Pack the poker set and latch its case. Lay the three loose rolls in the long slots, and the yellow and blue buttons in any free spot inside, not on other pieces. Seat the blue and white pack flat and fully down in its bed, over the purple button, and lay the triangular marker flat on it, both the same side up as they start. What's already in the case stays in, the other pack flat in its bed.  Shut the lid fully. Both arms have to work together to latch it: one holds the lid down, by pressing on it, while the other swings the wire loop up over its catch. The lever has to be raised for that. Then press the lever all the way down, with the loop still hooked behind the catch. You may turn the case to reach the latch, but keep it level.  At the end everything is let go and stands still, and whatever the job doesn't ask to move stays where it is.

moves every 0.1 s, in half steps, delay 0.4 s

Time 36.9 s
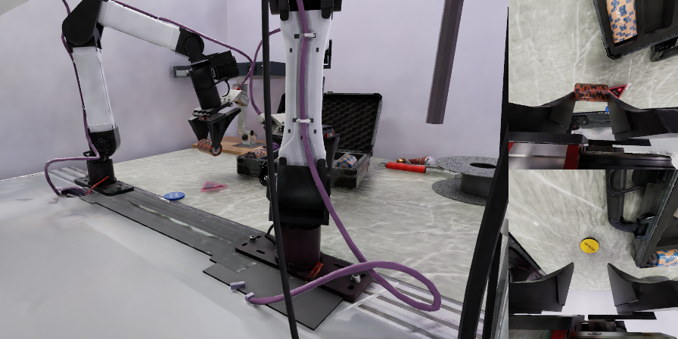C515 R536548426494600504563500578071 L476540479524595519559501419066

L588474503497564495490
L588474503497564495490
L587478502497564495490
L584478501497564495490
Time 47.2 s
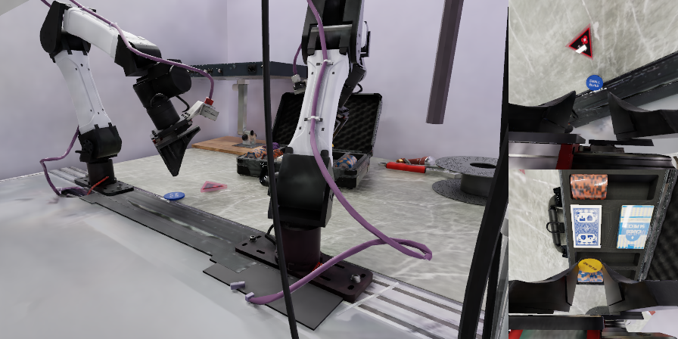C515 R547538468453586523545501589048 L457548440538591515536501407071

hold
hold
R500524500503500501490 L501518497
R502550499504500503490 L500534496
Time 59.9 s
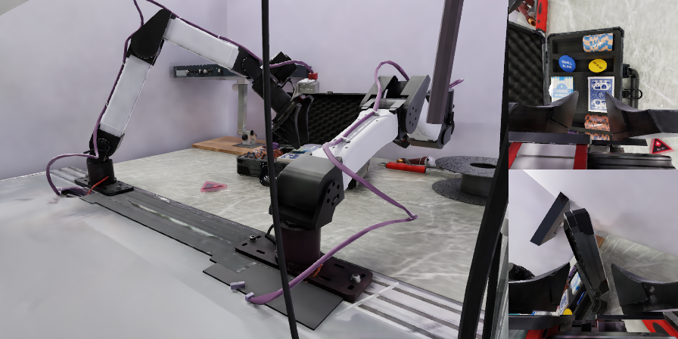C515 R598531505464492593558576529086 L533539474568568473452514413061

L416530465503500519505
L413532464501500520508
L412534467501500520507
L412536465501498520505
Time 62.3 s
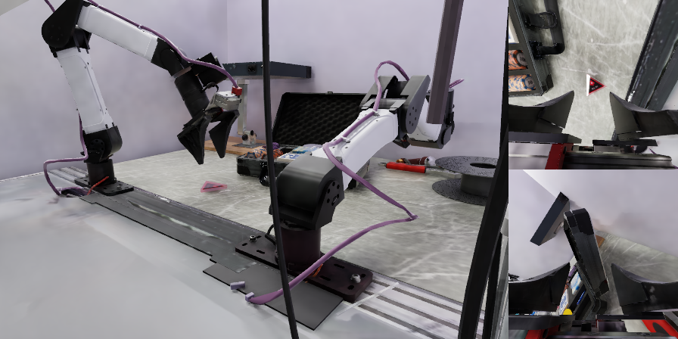C515 R598531505464492593558576529086 L477545451545585472446501416078

L491524500501498511500
L492524497501498511500
L493524499501498511500
L493522499502498508500
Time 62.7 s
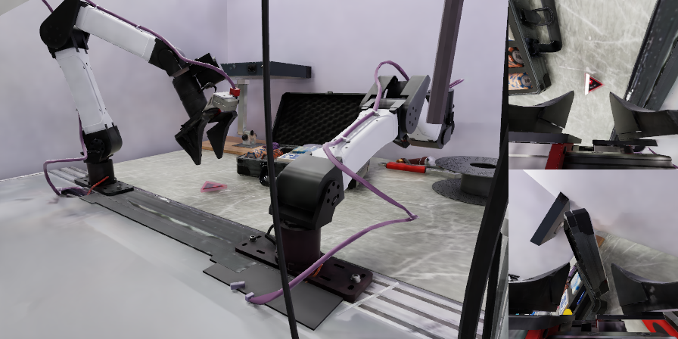C515 R598531505464492593558576529086 L476545451545585472446501416078

L494514501
L498506501
hold
L504498500
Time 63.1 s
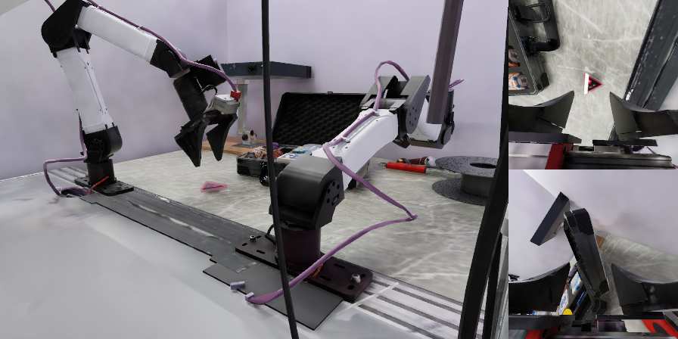C515 R598531505464492593558576529086 L476547451542587473446499416078

L504498500
L504498500
L504498500
L504498500
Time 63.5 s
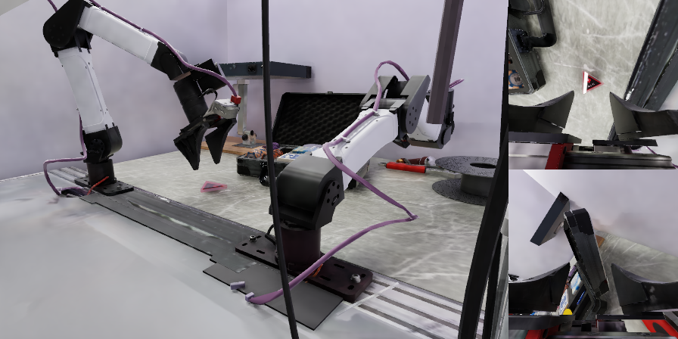C515 R598531505464492593558576529086 L475548451541587474447499415078

L504496500
L504496500
L504496500
L504496498
L504496498
L504496498
L503498501
L503498501
hold
L504526498
L504552495
L504580495
L499596494
L504564495
L510530497
L513504500499498494500
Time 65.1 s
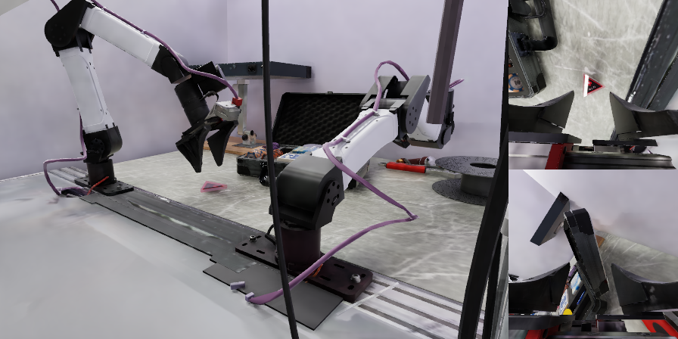C515 R598531505464492593558576529086 L476554450541587473446499416078

L507502501
L498504501
L494504501
L492506502
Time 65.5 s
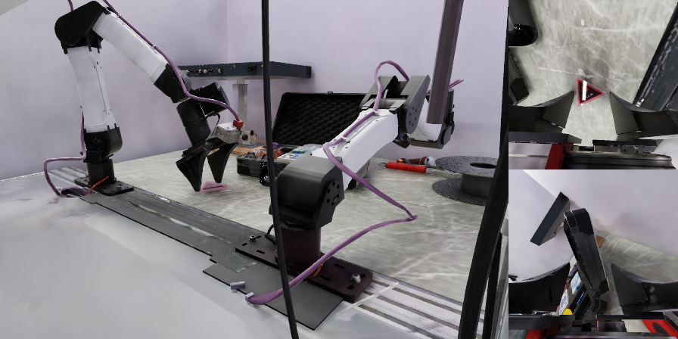C515 R598531505464492593558576529086 L476561450540588473446499416078

L492506502
L494504501501498502470
L496502502501498502470
L496502502501498502479
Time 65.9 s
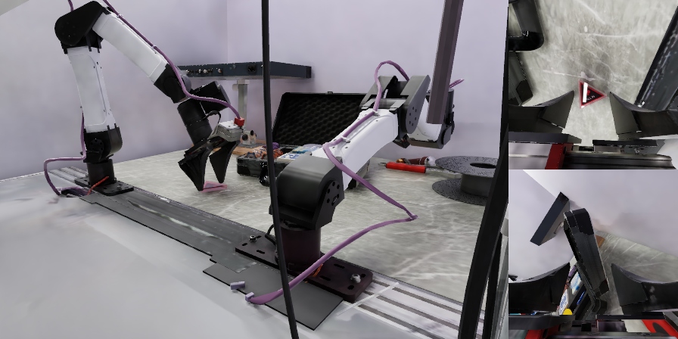C515 R598531505464492593558576529086 L477561450542587473447499415078

L498500501500500500489
L498500501500500500489
L498500501500500500489
hold
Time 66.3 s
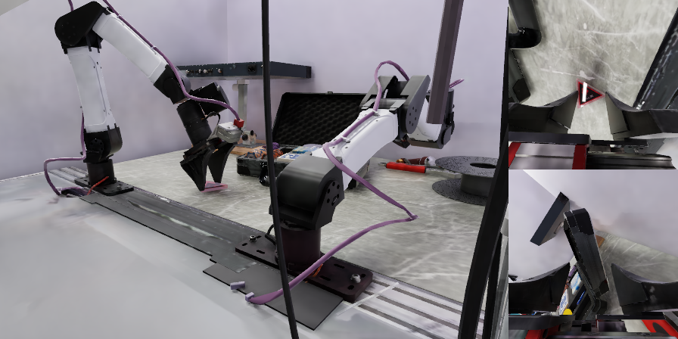C515 R598531505464492593558576529086 L476562450541587473447499415060

hold
L501474502
L502446504
L533418514500498500490
L571394523
L596404533500496496490
L589438536
L572468534499500507490
L545482521499502507490
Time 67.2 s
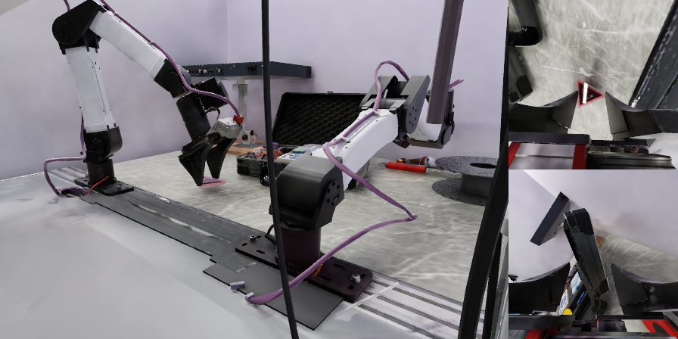C515 R598531505464492593558576529086 L480553450542587474448499414060

L557476522
L567470524
L587466531496502497490
L569474524
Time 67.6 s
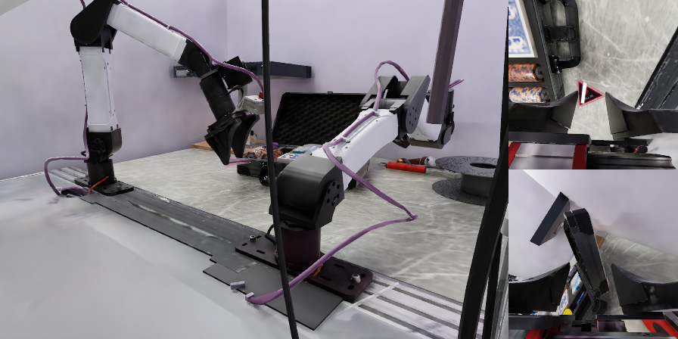C515 R598531505464492593558576529086 L493547456542588477452499412060

L566476522
L567478519495504498490
L586474525495504498490
L568478521496504497490
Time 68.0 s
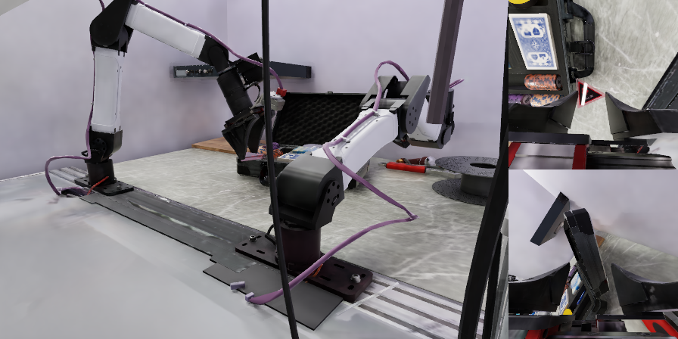C515 R598531505464492593558576529086 L504544461542588478454500411060

L564482523495504498490
L558482519496504500490
L568480523495502498490
L561484522
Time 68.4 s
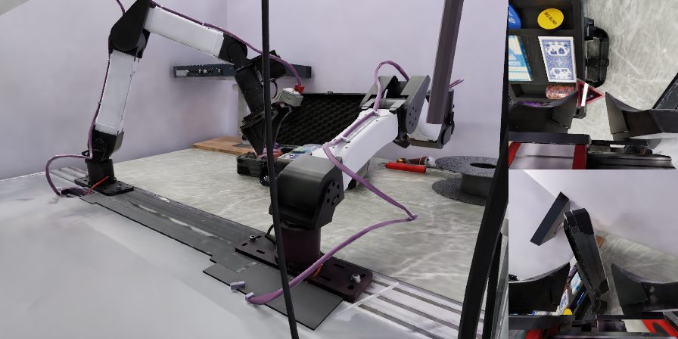C515 R598531505464492593558576529086 L515543465543588479455501411060

L536488513496504500490
L528488510496504500490
L526486507495504498490
L531484508495504498490
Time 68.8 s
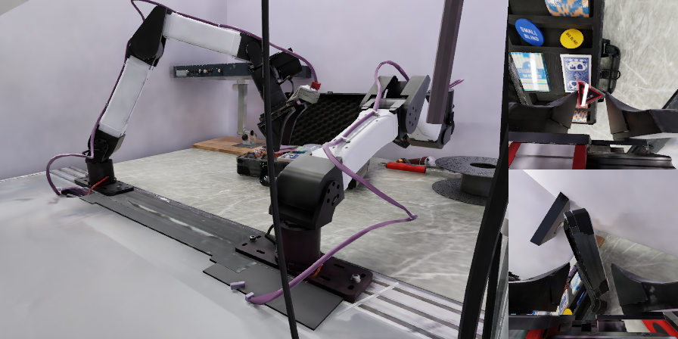C515 R598531505464492593558576529086 L523542468543588479456501410060

L528488510495504498490
L524490508495504498490
L519490506495506498490
L521488505495506498490
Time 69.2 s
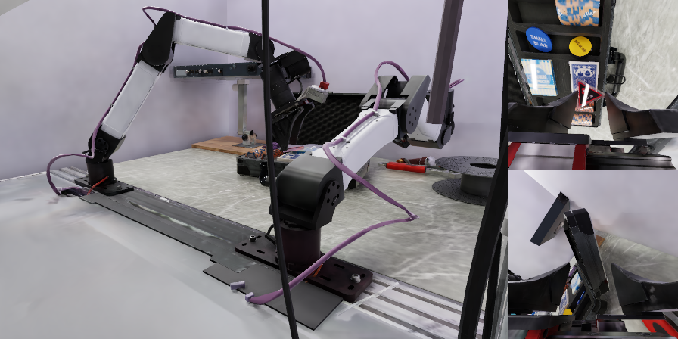C515 R598531505464492593558576529086 L529541470543588480457500410060

L523486506494506497490
L518488504494504497490
L510490502495504498490
L506490499495504498490
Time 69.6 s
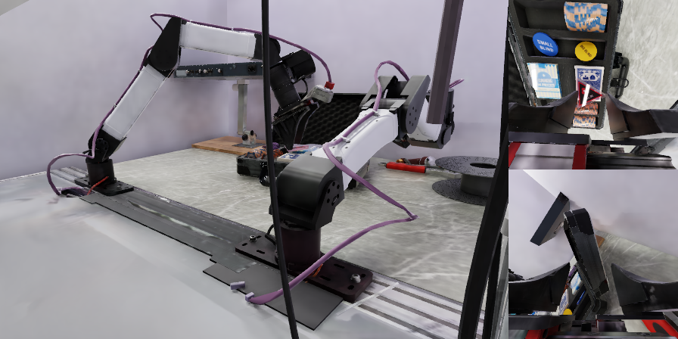C515 R598531505464492593558576529086 L532541471542588480457500410060

L508488498495506496490
L509490500495506496490
L509490500495506496490
L509490500495504496490
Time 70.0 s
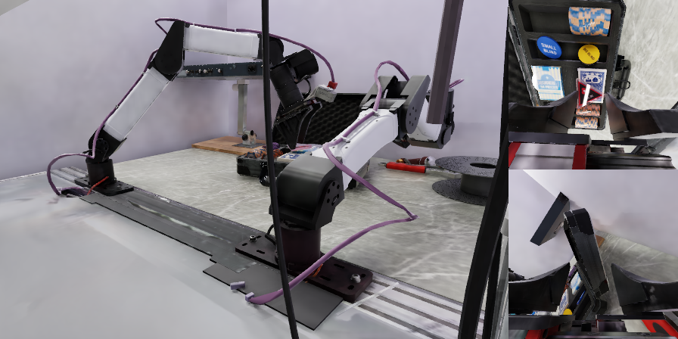C515 R598531505464492593558576529086 L533541472542589480457500410060

L504494500
hold
hold
hold
